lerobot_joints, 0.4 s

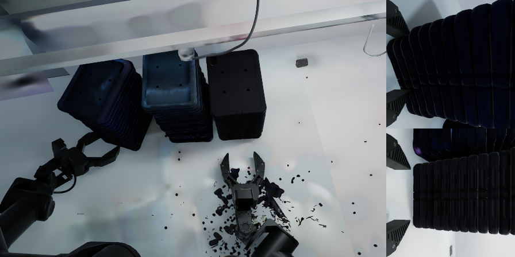R joints -14 -16 71 -89 -24 -4 -43, 426 122 24, 89 39 -23, 40 -91 0, 82. L joints 59 66 12 -73 69 -34 -35, 314 571 19, 84 -27 -47, -30 -95 1, 84. Camera 135 55 960, 31 25 -92, 39 -92 -12
{"right_j1.pos": -14.5, "right_j2.pos": -15.6, "right_j3.pos": 70.9, "right_j4.pos": -89.3, "right_j5.pos": -23.6, "right_j6.pos": -4.0, "right_j7.pos": -43.2, "right_grip.pos": 76, "left_j1.pos": 58.6, "left_j2.pos": 65.7, "left_j3.pos": 12.5, "left_j4.pos": -72.9, "left_j5.pos": 68.9, "left_j6.pos": -34.1, "left_j7.pos": -35.0, "left_grip.pos": 78}

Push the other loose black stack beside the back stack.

{"right_j1.pos": -14.5, "right_j2.pos": -15.6, "right_j3.pos": 70.9, "right_j4.pos": -89.3, "right_j5.pos": -23.6, "right_j6.pos": -4.0, "right_j7.pos": -43.2, "right_grip.pos": 75, "left_j1.pos": 56.6, "left_j2.pos": 64.6, "left_j3.pos": 11.2, "left_j4.pos": -73.3, "left_j5.pos": 68.2, "left_j6.pos": -35.6, "left_j7.pos": -35.0, "left_grip.pos": 75}
